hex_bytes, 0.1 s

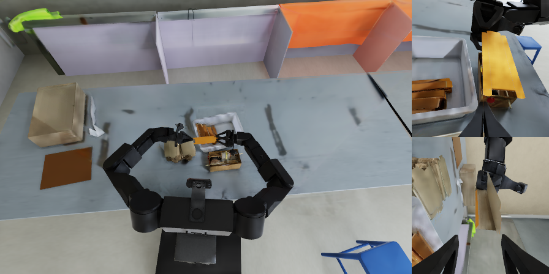R 79 1120 652, -100 2 5, -2 -100 -1, 46. L -79 1120 644, 94 33 0, 6 -18 -98, 0. Camera 1333, 1 86 51, 100 -1 0

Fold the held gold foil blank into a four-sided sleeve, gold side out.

83E80C7ED7FC7477FF894800800800800800800FFF
